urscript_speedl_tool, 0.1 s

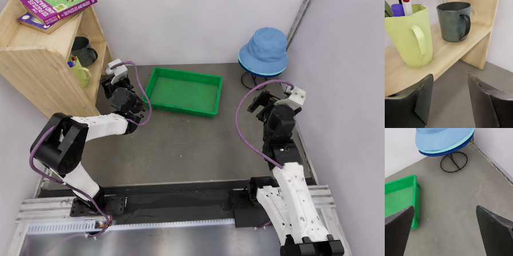R 280 599 459, 26 17 95, 91 29 -30, 86. L -319 587 564, -69 -14 71, 71 4 70, 47. Camera 861, 1 86 51, 100 -1 0

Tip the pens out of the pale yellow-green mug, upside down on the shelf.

speedl(in_tool([0.000, 0.000, 0.000, 0.00, 0.00, 0.00]), a=5) # right
rq_move(0) # right
speedl(in_tool([0.014, 0.005, 0.013, 0.19, -0.09, 0.02]), a=5) # left
rq_move(116) # left
